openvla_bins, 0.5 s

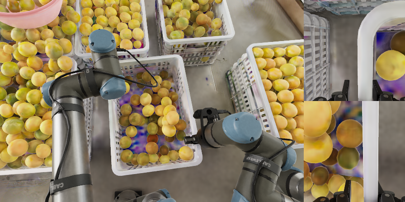R 169 164 691, -17 31 93, 98 -5 20, 34. L -196 -73 765, -17 30 94, 98 -6 19, 35. Camera 958, 1 -29 -96

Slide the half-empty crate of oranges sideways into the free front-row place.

117 127 122 129 128 128 100 116 126 121 127 129 128 100
